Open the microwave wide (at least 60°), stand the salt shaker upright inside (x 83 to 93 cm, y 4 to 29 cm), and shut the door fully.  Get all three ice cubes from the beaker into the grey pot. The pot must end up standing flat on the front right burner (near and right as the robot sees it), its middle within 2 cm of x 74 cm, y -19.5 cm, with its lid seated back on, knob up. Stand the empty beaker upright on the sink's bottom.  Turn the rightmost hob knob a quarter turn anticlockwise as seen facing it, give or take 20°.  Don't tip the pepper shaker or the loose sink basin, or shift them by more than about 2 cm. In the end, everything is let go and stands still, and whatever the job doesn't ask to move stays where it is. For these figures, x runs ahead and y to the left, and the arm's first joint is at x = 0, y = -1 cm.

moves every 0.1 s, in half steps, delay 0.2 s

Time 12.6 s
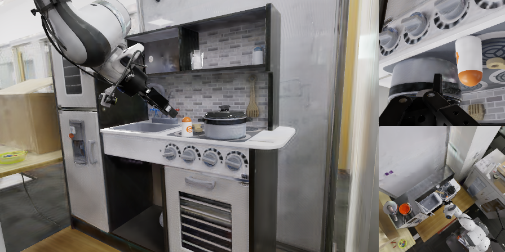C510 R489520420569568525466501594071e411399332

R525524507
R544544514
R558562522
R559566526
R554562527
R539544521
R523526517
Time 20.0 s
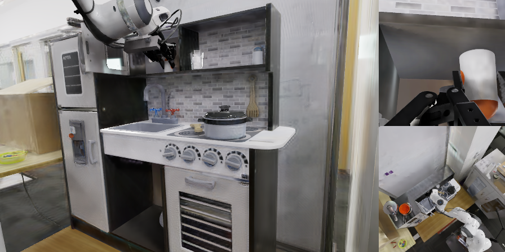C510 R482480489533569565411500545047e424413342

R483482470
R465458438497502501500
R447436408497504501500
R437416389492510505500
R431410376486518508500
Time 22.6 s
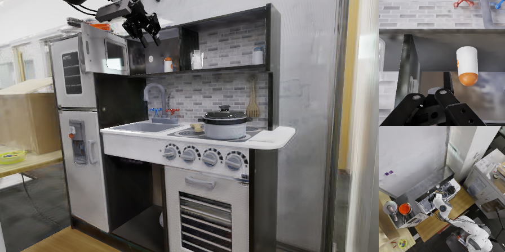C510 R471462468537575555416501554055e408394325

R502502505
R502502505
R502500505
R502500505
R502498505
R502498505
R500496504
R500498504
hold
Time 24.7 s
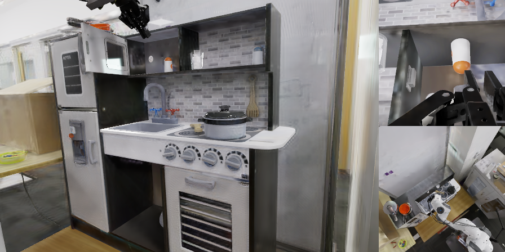C510 R462450465540578548423501564006e402391322

R331460467495526509500
R323488481495524507500
R340508487497520503500
R356518491497520501500
R401540491498516499500
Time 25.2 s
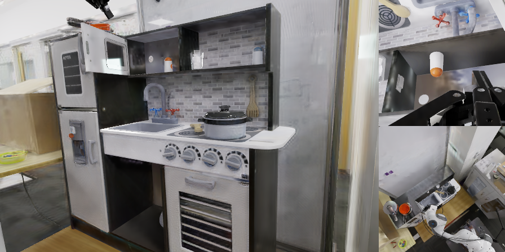C510 R430439462542582539433499575000e391388317

R436560489498512499500
R476580489497506501500
R501594485
R537574482
R565550475500496500500
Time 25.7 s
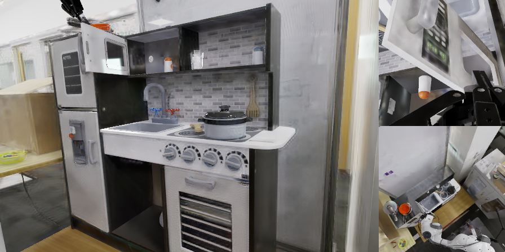C510 R416448462545582535439500579000e388388318

R606524469503490499500
R628510465501484498500
R643504466500480500500
R645502473499478502500
R640500492499476502500
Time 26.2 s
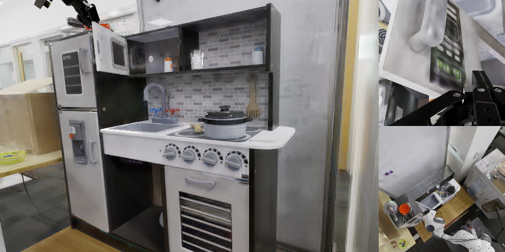C510 R435454460544582537436500577000e392388318

R633502511499476502500
R622506539499474502500
R617508563500474504500
R599508573502476505500
R585506576502480505500
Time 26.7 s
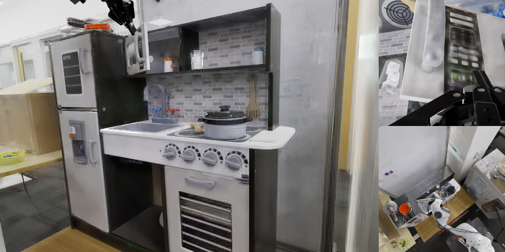C510 R461454460541582540427502569000e400391321

R562504568502482505500
R543500557502486505500
R527498542500488504500
R518496532500490504500
R509496522499492504500
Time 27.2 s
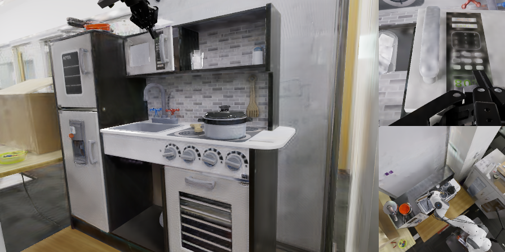C510 R474455471537582544422501563000e409397329

R504498517499494504500
R501500515499494504500
R501500513497494503500
R501500513497494503500
R503500514497494503500
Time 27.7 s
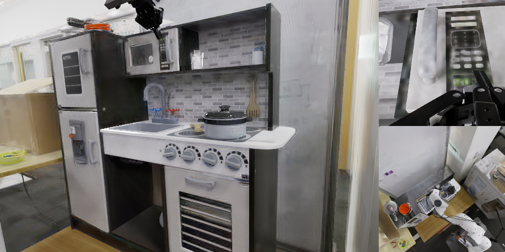C510 R477455474537581546422500562000e412399332

R502500511499494504500
R502500511499494502500
R502500511501494503500
R502500511501494503500
R502500511501494503500
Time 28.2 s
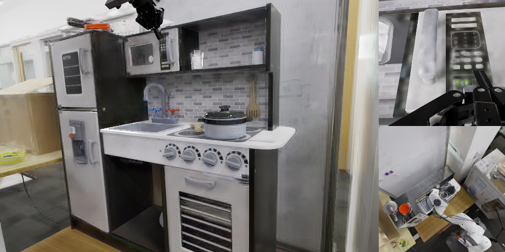C510 R477455474536582544422501562000e413400333

R502500511501494503500
R502500511501494503500
R502500511501494503500
R496500494501494503540
R488500476501494503540
R481506437500494504540
R474512398500494504540
R496530368496494505540
R517548351492494504540
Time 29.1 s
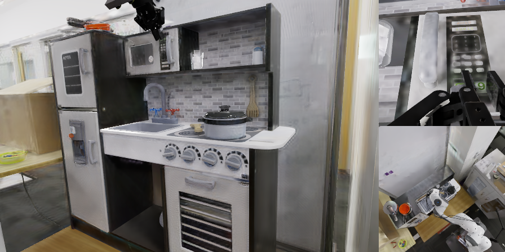C510 R476456471535582545421500561029e412398330

R553574351490494505540
R580594361489494507540
R598606370488494508534
R607608380490494509525
R610606389490494509516
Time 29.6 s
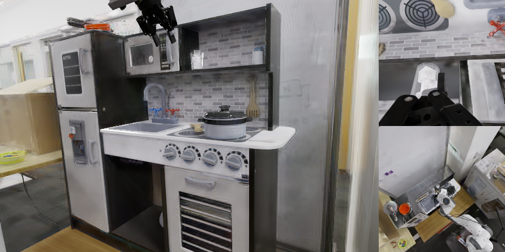C510 R488469448531587539420501560073e411394322

R611606398491494512508
R612608405491494512500
R613608408491494512500
R611608420492494510500
R608608429494494511500
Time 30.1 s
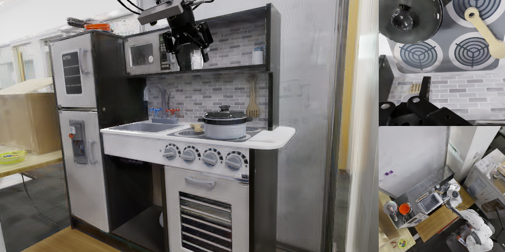C510 R510490426525592530420502560089e421398320

R583612456497494507500
R562616478500494506500
R536596501503494503500
R521576512504496501500
R514542514
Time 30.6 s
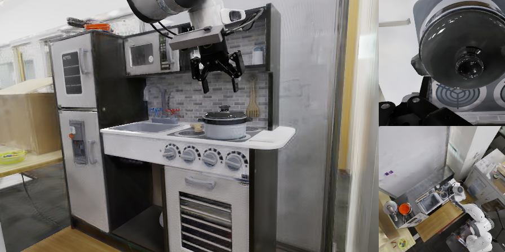C510 R524512416519595526419501558089e433406322

R512514509
R511498506
R512492502
R511492500
R510496497
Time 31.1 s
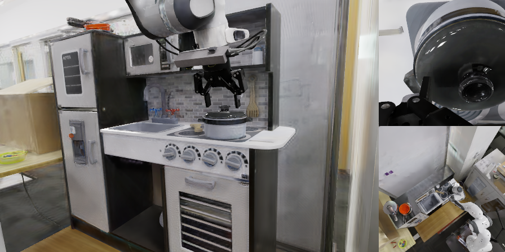C510 R525518418518595527419499558089e437410324

R505498498
hold
hold
R496500500
R496500499
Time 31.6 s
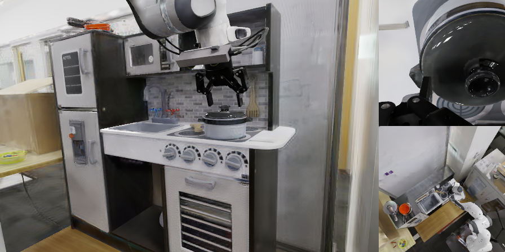C510 R527517417520594527418501557089e437410324

R496500499
R497500497
R497500497
R497500497
hold
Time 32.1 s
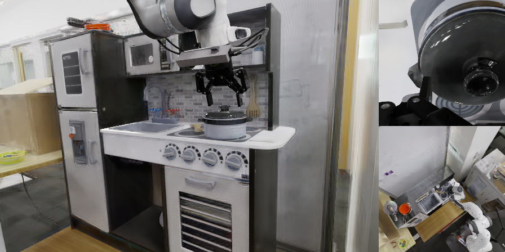C510 R526517417519594527418500557089e436410324

hold
hold
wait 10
R500500500500500500460
R498500499500500500460
R498500499500500500460
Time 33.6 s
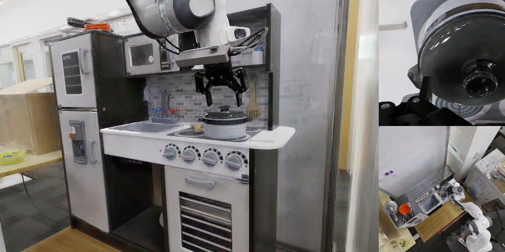C510 R526517417519594527418500557087e436410324

R498500499500500500460
R500500500500500500460
R500500500500500500460
R500500500500500500460
R500500500500500500460
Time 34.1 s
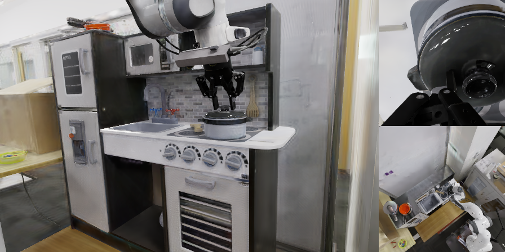C510 R526517417519594527418500557040e436410324

R500500500500500500469
R500500500500500500469
R500484500500500500469
R500468500
R489452507
R475444510
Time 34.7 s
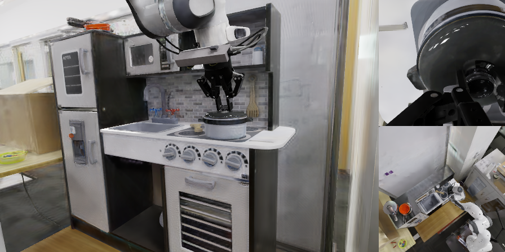C510 R526516417520594528418501557031e435409324

R441460521
R412478531
R374496545498502506490
R351506555498502506490
R343516559
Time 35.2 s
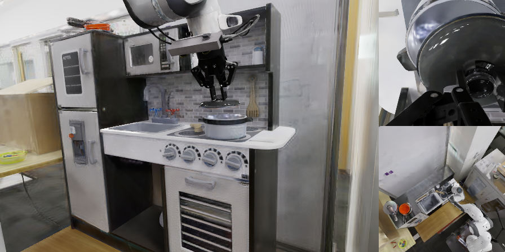C510 R518509421520594528417501556031e430405324

R349524557
R381544543
R417562529497506497490
R456584516498506495490
R481598510500506496490
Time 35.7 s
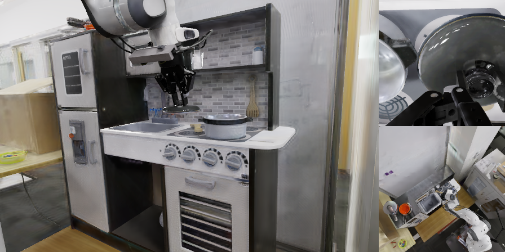C510 R490515433517594529417498555031e423402328

R496592511
R503582514
R509554516
R508530518
R510512519
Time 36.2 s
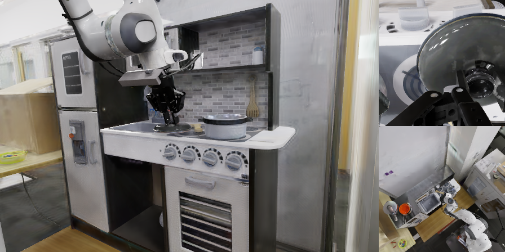C510 R487529432518594528417499556031e423405332

R510506519
R510506519
R508506518
R508506518
R506508513
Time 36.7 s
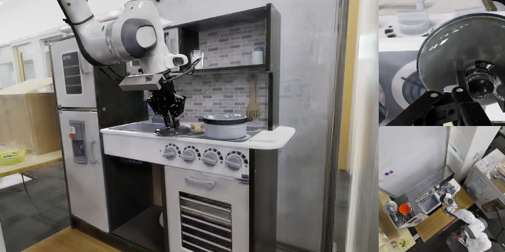C510 R487530432519594528418500557031e424406333

R505508508
R503506503
hold
hold
hold
